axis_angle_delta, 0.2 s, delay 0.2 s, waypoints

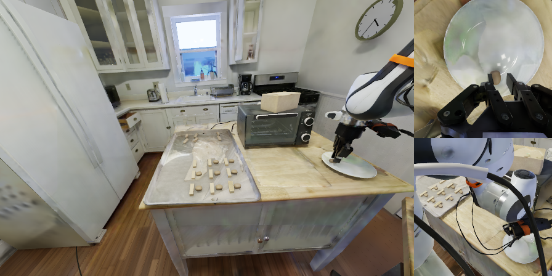R 310 -246 40, -1 2 -100, -35 94 3, 30. Camera 298 483 428, 71 -53 -47, -63 -78 -7

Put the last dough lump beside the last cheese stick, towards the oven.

position: -0.1 -0.4 -1.6; rotation: -0.35 -0.19 0.92 2.8; gripper: 3.0
